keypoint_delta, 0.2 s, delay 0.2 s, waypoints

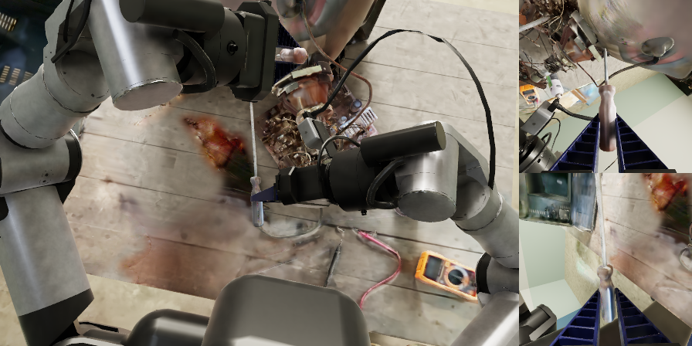R 0 728 156, -77 63 7, 64 77 10, 21. L 49 570 328, 58 74 36, 8 -49 87, 20. Camera 1023, 0 96 26, 100 0 0

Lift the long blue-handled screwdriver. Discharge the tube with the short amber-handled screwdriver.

R470519475542550492520513489 L471524470508510470504493507
